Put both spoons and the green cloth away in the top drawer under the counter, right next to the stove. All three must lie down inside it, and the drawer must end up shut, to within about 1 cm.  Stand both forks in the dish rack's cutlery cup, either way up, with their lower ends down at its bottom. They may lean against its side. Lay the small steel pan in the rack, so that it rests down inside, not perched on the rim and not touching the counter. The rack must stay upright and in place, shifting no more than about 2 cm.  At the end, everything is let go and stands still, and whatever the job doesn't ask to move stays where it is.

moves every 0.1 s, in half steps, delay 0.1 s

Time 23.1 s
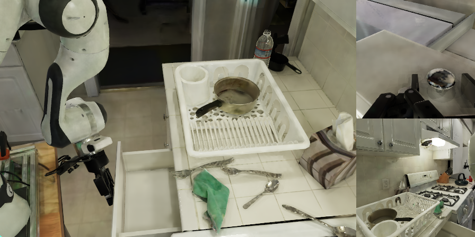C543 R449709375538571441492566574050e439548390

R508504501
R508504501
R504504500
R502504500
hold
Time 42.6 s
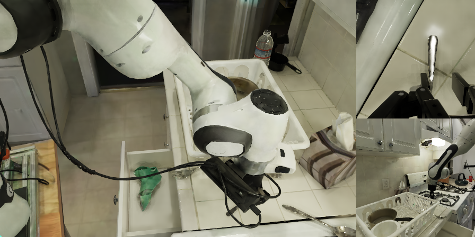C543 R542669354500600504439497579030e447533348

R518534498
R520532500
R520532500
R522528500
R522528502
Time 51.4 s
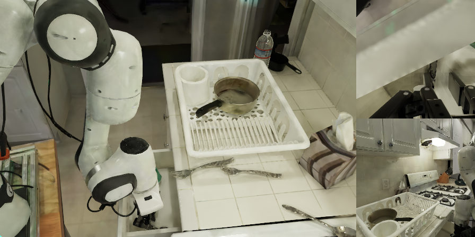C543 R479718361505600493537505593022e454551370

R498496500
R498496500
R498496500
R498496500
R498496500
R498496500
R498496500
R498496500
R498464500
R498432500
R496380498500502500500
R494340495498504502500
R485308490503518508500
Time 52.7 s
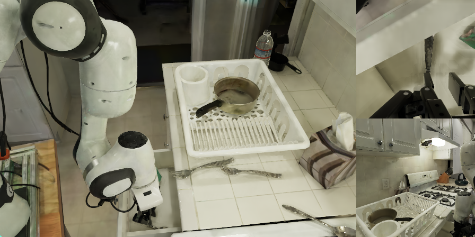C543 R480710362506600494538503592022e449544367

R475290491507532513500
R467282491514546518505
R463278486518554518505
R476290483520556518506
R487302485522556516500
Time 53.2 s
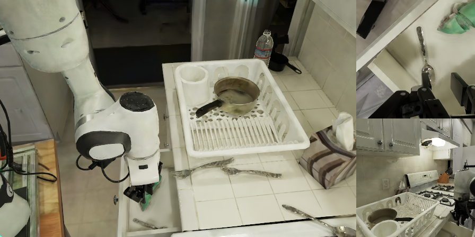C543 R478676362497600500559502581027e423517349

R523342490528554517500
R555376496533550515500
R611426497539548516500
R655464496544546519500
R689494495548544519500
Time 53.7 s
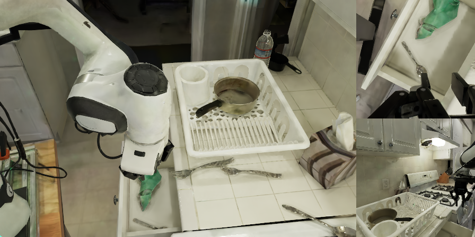C543 R483649361492597523582493556029e401509341

R710518491548542521500
R720534490548540523500
R724542491548540523500
R725548499550540521500
R723550505552542521500
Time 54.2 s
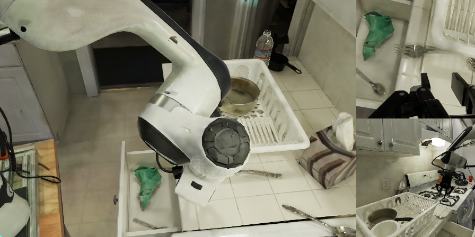C543 R516645362496583555595487527029e425517340

R692562526548540521500
R664574547546540523500
R619588575538538526500
R587596595533536528500
R559592594522524524500
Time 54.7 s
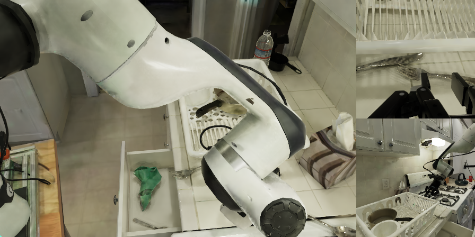C543 R545653370507563577600490499029e449535337

R544586583512516519500
R536576562503512514500
R531566549499510510500
R525552529497508510500
R521542512497506510500
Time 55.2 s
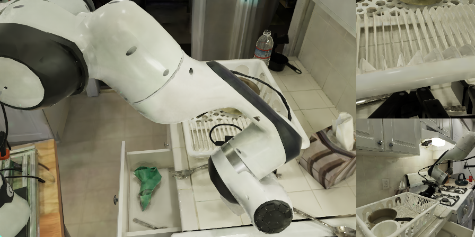C543 R549663385509556583600496492029e456545339

R518534502497506510500
R516530500497506510500
R514528497497506510500
R514528497497506510500
R512528499497504508500
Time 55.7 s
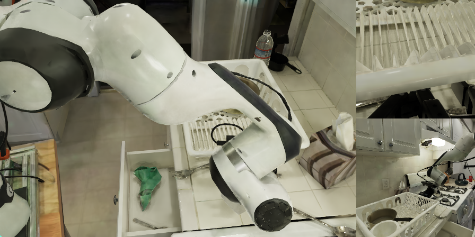C543 R551664386509556583600497491029e458546340

R508524499495504506500
R504516498
R500506498
hold
R496494496
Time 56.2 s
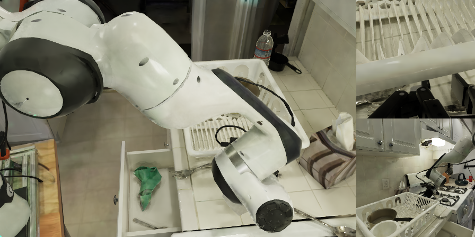C543 R552668387510557582599500488029e459549340

R494496495
R494496495
R494496495
R494496497
R494496499
R494494499
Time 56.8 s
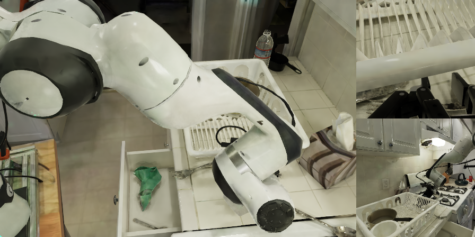C543 R553668386510558581599500488029e459549340

R494494501
R494496501
R494498501
R494500499
R494500499
R496500500
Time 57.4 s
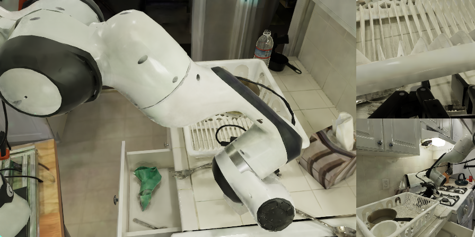C543 R552668386509558581599500489029e459549340

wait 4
R500508500
R502518502
R502524504
R503528506
R506526505
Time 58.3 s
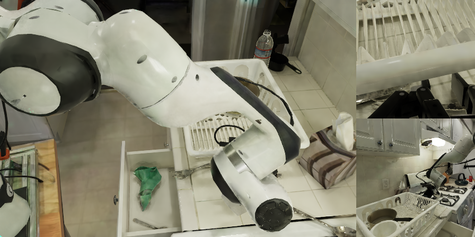C543 R551668386509558581599501489029e459548340

R508524505
R510520503
R512518501
R512516501
R512516501
R512514501
